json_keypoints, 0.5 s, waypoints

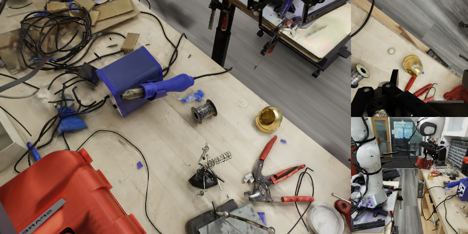R 419 241 249, -2 29 -96, -60 76 24, 88. Camera 901 413 653, -30 -34 -89, -74 67 -1
{"arm": {"points": [421.9, 207.1, 364.0, 451.8, 200.4, 236.0, 386.7, 282.3, 261.9]}}

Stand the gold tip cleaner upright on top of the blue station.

{"arm": {"points": [473.5, 288.2, 172.0, 538.0, 322.9, 62.8, 433.9, 350.9, 63.4]}}
